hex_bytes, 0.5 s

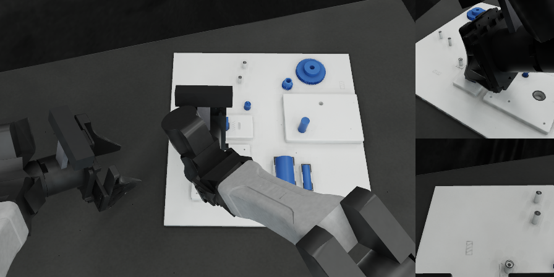R -8 735 389, 2 45 89, 100 0 -2, 7. L -148 673 273, 78 41 48, 53 -1 -85, 73. Camera 763, -1 90 44, 100 1 0

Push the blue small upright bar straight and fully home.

9687C076187A876884AC580080080080080080002A
